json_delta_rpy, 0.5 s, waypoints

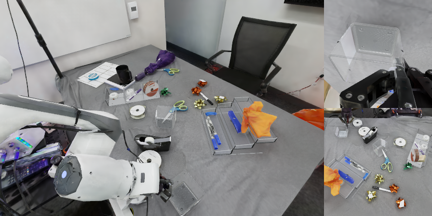R 389 -534 68, 59 -9 -80, 0 99 -11, 3. Camera 263 -724 617, 40 62 -67, 81 -58 -6

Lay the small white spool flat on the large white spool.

{"arm": {"position": {"x": -1.1, "y": 2.1, "z": 1.0}, "rotation": {"roll": 0.0, "pitch": 0.0, "yaw": 0.5}, "grip": 0.34}}
